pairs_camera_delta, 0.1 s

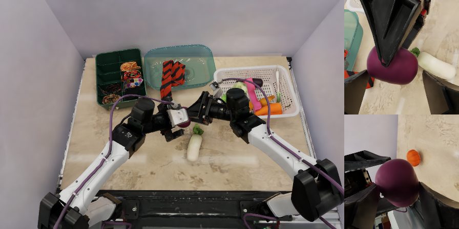R 59 1 770, -87 -18 46, 40 30 87, 62. L 25 17 757, 82 -18 54, 32 93 -18, 85. Camera 921, -2 -38 -92

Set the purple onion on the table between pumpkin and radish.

R: position x=+0 y=+0 z=+0 grip=-36 | L: position x=+8 y=-7 z=+7 rotation rx=+0.9 ry=-0.4 rz=-1.4 grip=+1
